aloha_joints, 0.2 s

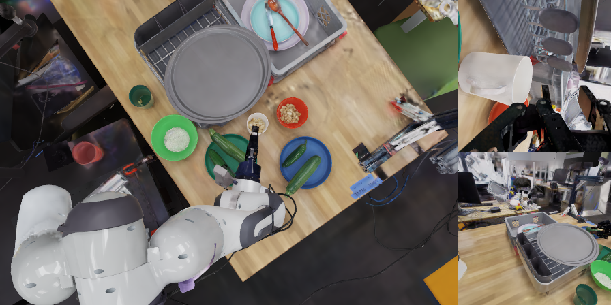R joints -23 31 7 -131 100 115 -77, 563 49 143, 54 78 -30, 13 28 95, 37. Camera 438 -36 1140, 3 6 -100, 90 -43 0
[-0.409, 0.538, 0.115, -2.292, 1.748, 2.012, -1.345, 0.42]

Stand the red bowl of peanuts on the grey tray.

[-0.250, 0.440, 0.076, -2.166, 1.448, 2.377, -0.836, 0.35]
